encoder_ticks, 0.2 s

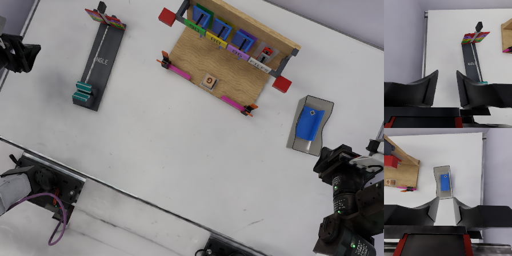R joints -14 80 62 -22 -12 -7, 386 -367 190, 78 3 -63, 0 -100 -4, 39. L joints 32 75 45 -5 28 18, 345 439 157, 87 -2 -50, -2 -100 0, 51. Camera 288 -41 865, 3 1 -100, 39 -92 0
1891,2955,2756,1794,1912,1970,39,2413,2896,2561,1995,2370,2248,51

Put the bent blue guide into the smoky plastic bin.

1887,2954,2764,1785,1899,1959,40,2413,2896,2561,1995,2370,2248,50
